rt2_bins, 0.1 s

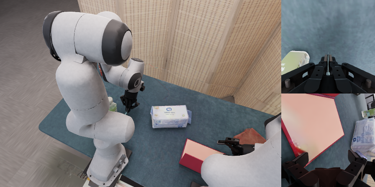R 273 -260 42, -3 80 -59, 29 58 77, 85. L 263 298 70, -34 4 -94, -8 -100 -1, 2. Camera -196 -14 892, 57 28 -77, 44 -90 0

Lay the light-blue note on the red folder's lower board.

0 128 128 128 128 128 128 1 128 128 128 128 128 128 254
